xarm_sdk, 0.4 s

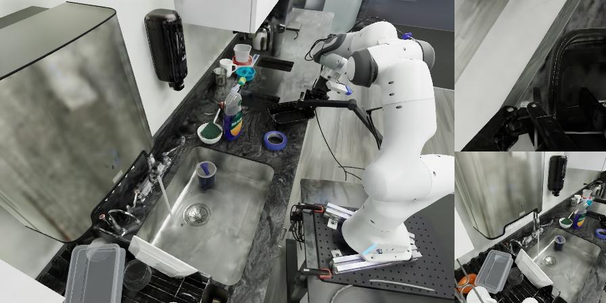R 151 -640 56, 33 25 -91, 84 35 41, 46. Camera 422 471 867, 9 -68 -73, -99 -14 0
arm.set_servo_cartesian([151.4, -639.6, 55.8, 155.8, -5.4, 115.0])
arm.set_gripper_position(438)

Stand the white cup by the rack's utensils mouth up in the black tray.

arm.set_servo_cartesian([157.8, -624.4, 182.6, 162.9, -7.3, 129.4])
arm.set_gripper_position(431)
